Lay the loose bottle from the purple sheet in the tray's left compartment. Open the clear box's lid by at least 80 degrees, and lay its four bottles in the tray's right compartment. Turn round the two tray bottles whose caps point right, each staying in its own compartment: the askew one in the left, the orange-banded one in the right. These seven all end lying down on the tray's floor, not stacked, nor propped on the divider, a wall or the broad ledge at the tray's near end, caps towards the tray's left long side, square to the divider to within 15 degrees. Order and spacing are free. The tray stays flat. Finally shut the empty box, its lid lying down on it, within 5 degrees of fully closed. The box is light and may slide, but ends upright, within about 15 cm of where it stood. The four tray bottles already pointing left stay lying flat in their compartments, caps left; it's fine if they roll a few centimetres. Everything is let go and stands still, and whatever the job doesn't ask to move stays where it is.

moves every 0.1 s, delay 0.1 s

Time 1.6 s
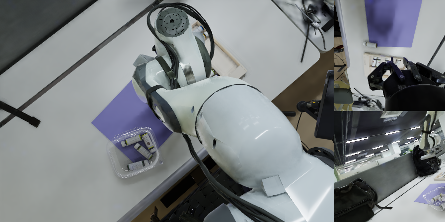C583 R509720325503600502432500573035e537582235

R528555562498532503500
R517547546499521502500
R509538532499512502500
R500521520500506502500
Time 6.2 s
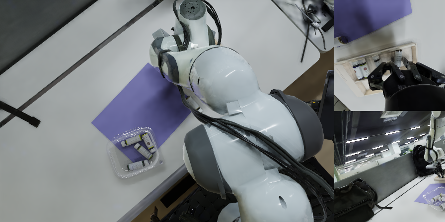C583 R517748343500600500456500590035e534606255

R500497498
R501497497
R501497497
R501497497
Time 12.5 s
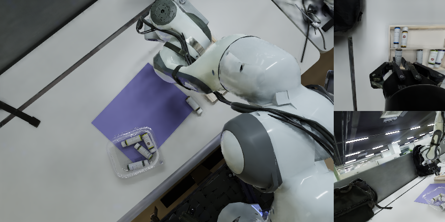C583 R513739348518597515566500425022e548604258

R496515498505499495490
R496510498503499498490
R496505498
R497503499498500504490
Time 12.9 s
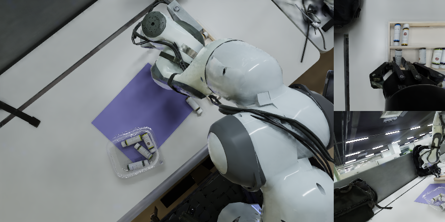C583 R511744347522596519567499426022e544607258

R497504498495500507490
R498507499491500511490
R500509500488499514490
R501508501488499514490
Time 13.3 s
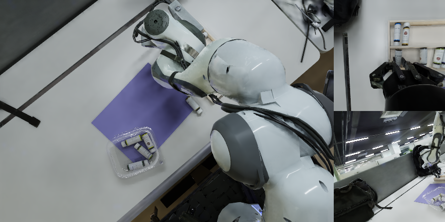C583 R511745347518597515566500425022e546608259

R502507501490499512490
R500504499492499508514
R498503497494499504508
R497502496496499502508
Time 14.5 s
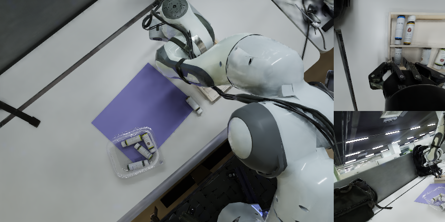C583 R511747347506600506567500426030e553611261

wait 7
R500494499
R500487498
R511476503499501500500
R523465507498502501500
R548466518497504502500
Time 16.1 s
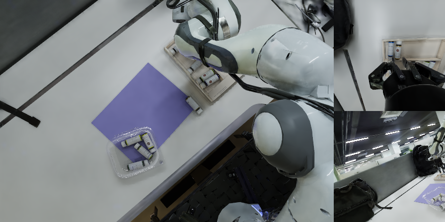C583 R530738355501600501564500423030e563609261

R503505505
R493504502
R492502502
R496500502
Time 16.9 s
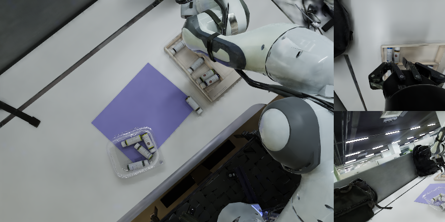C583 R533738357499600500563501422030e566611261

R502501500
hold
hold
hold
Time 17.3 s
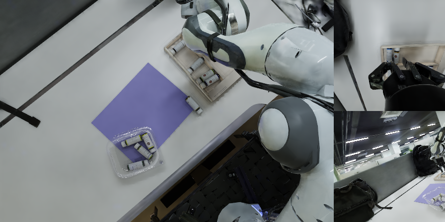C583 R533739357499600500563500422030e566611261

hold
hold
hold
hold
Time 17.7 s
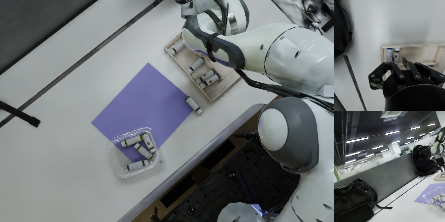C583 R533739357500600500563500422030e566611261

hold
R501503500500501500500
R502506501
R502511501500502500500
R502515501
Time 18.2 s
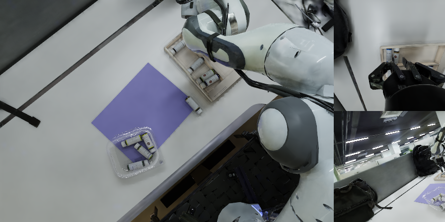C583 R534739357500600500562500421030e566611261

R500516502
R499516503
R498514504
R498513505
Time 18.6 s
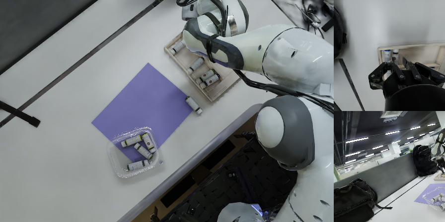C583 R535743356500600498561498421030e566613262

R498511504
R498511504
R499510503
R500510502
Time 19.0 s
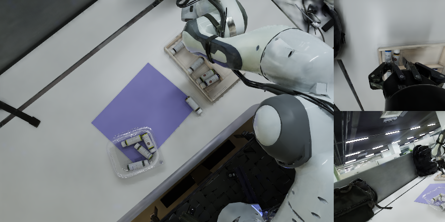C583 R534745356500600499561499421030e565615263

R499508503
R499505504
R499503504
R499503504
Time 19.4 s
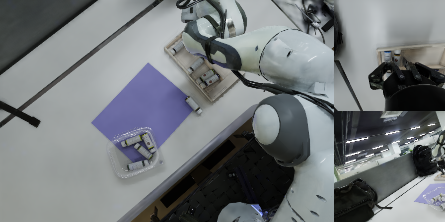C583 R535747356500600498561499420030e565615263

R499503504
R499503503
R500502502
hold
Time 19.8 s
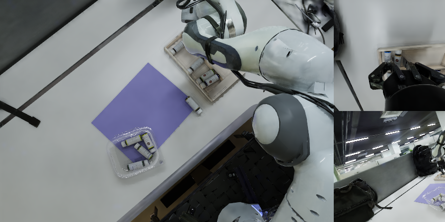C583 R534747357499600499561500420030e565616263

hold
hold
hold
R501500500500500499470
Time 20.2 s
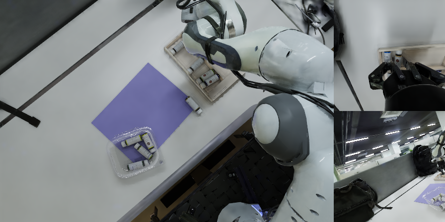C583 R534747357499600500560500420030e565616263

R501500500500500499470
R501500500500500499471
R501500499500500499478
R501500499500501499478
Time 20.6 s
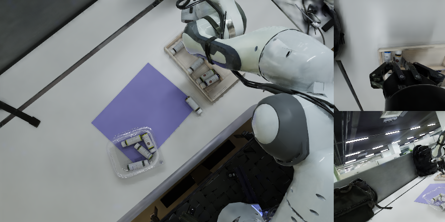C583 R534747357499600500561500421022e565616263

R501500499500501499478
hold
hold
hold
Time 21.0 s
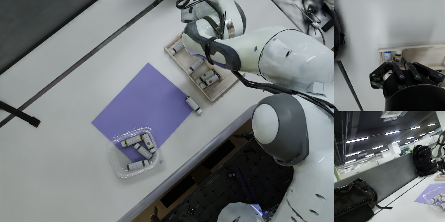C583 R534747357500600500560500420022e565616263

hold
R501497498
R501494498
R501483497
R501473496
R501463495499509501490
R501457493498518501490
R500462491497537503490
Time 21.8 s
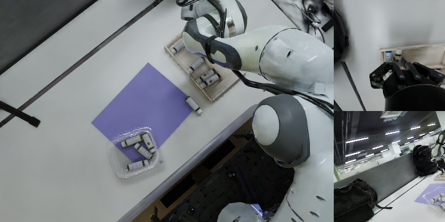C583 R535744359501600501556501417022e565614263

R499470489497553506490
R499480488497564507490
R499487488498570507490
R497489491500572508490
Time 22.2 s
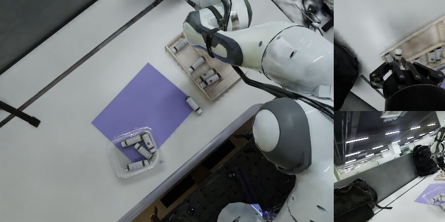C583 R535737359498600501505501400022e563609261

R497490492502574508490
R498489492503574507490
R499489492503574506490
R499490491504574506490
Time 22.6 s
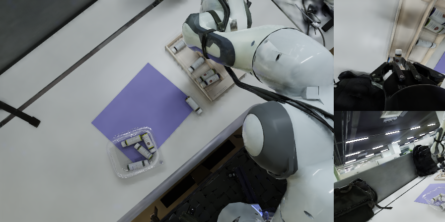C583 R535738360495600507433502426022e558607259

R499491491505574505490
R500493490506574504490
R500494490506575503490
R500494491506573501490
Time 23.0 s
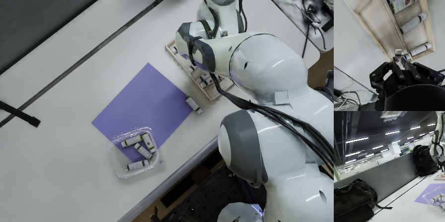C583 R535738359502599515400503495022e547604257

R501495492506573501490
R501496494505559501490
R502500494503546501490
R504503496501528501490
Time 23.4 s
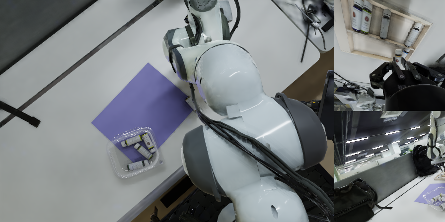C583 R534736358514598517420502560022e533604253

R505504498500515502490
R504503500499508502490
R503503500499504502490
R501502500499503502490
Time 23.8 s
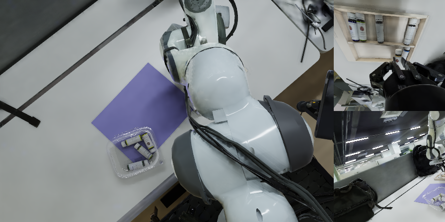C583 R535736357518597516431501573022e529605252

R499502499498502503490
R499502499
hold
hold
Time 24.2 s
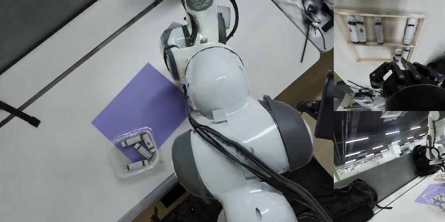C583 R535737357517598514434500575022e529605252

hold
hold
hold
hold
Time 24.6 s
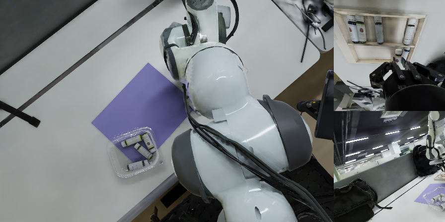C583 R535737357516598514433500574022e529606252

hold
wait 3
R499503500501500499490
R499505500502501498490
R500512500504501496490
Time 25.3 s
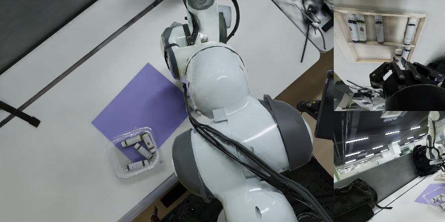C583 R536737357516598514433501574022e529606252

R500517501506501494490
R500518502507502493490
R500517501507502493490
R499511499506502495490
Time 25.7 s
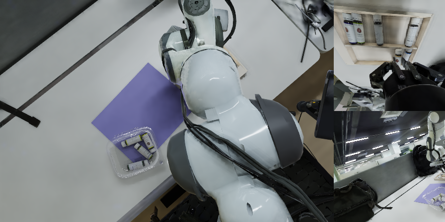C583 R535742357519597516433501574022e526609253

R498505498504502497490
R498503497501502500490
R497502496498502503490
R498505497495502508490
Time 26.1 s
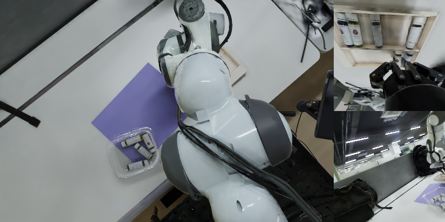C583 R535744357521596517433501574022e525611253

R499507498491502512490
R500506500491501512490
R500505500492500511490
R500503500495500507514
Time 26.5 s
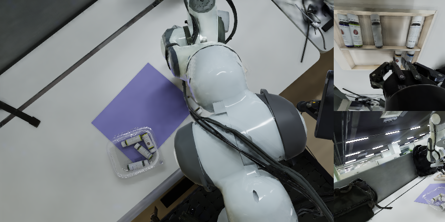C583 R535746357512599509434501575022e531611256

R498502499497500503505
R497502499499500501505
R496502499
R497502499
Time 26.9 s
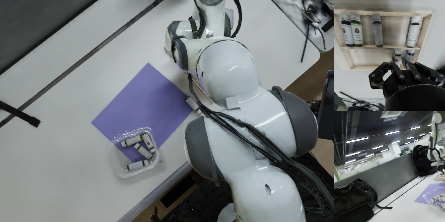C583 R535746357507600506434500575027e535612258

R498502499
R499502499
R499502499
hold
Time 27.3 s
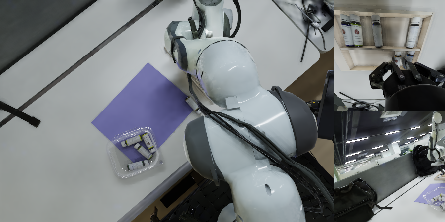C583 R535747356507600506434500575027e535612258

hold
hold
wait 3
R500493500
R500487499
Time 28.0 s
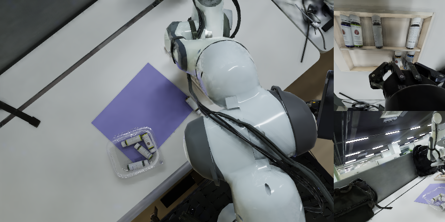C583 R535747356507600506434500575027e535612258

R499473488500493500500
R499459476499486500500
R496457446498467501509
R494460418497451501509
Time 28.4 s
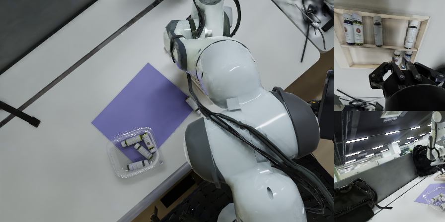C583 R533743356506600507427500569027e535608256

R493469395496438501508
R493477382496431501500
R494481378496428500500
R495482380497426500500
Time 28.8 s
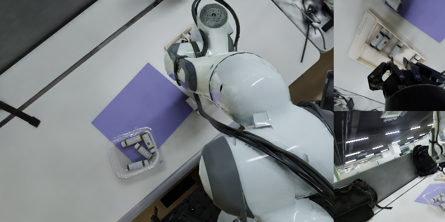C583 R529738332501600504401500515036e540592247

R495487388498432499500
R496492396498437499500
R499499421500456499500
R501504444501471499500
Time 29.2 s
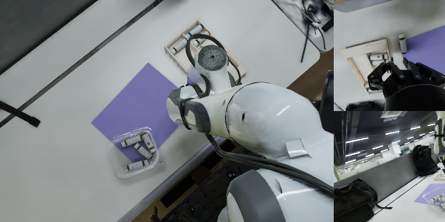C583 R526738301499600499414499449036e546581238

R503502468502484499500
R504498483502491499500
R503494491502494500500
R502493494502496500500
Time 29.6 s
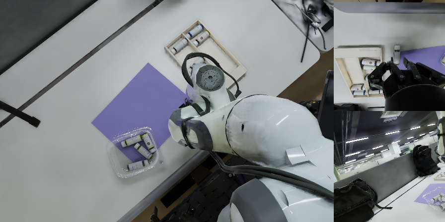C583 R526740292500600498423499436036e546580236

R502493494502496500500
R502493494502497500500
R503493494
R503493495
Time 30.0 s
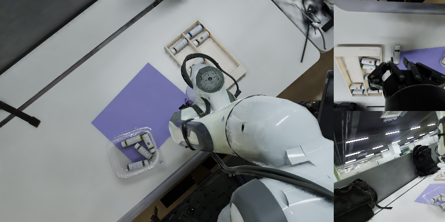C583 R526740292500600499425499434036e546579235

R502493496
R501495498
R500497499
hold
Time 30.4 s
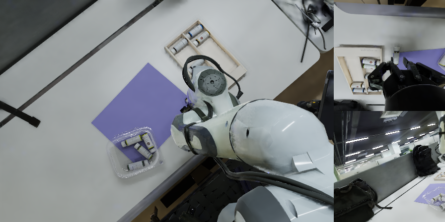C583 R527738290500600500425500434036e547578234

R499502501
R499503501
R499503501
R499503501
R499503501
R499503501
R499503501
R499503501
R500507501499500500500
R500511501
R500517501499499500500
R500522503
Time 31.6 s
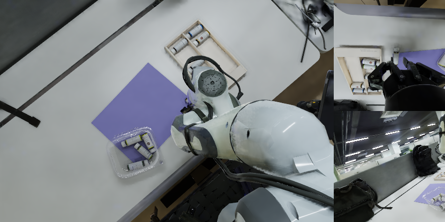C583 R527739290500600500425500434036e547578234

R500523505
R500522506
R501519506
R502515506
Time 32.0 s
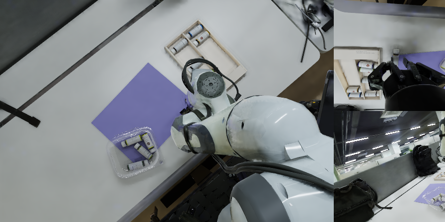C583 R526744289499600499426499433036e547581237

R502511506
R502509506
R502506506
R502505506
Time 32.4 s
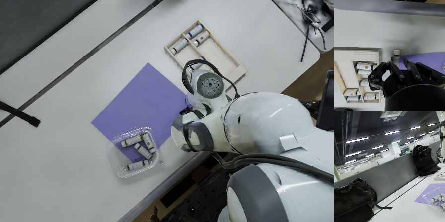C583 R526746289499600499426498433036e546583240

R502504505
R502504505
R502504505
R502504504
R500504503
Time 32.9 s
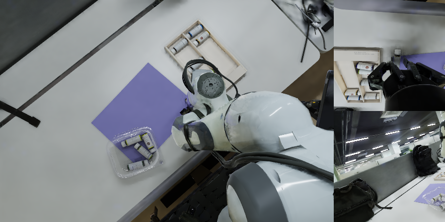C583 R527747290499600499426499433036e546583240

R499502502
hold
hold
hold
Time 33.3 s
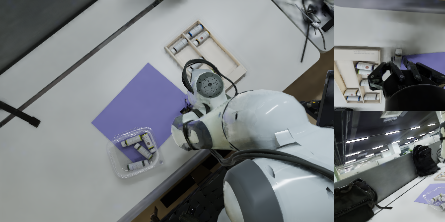C583 R527748290500600500426499433036e545584241

hold
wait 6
R500499499500499500464
R500499499500499500464
R500499499500499500465
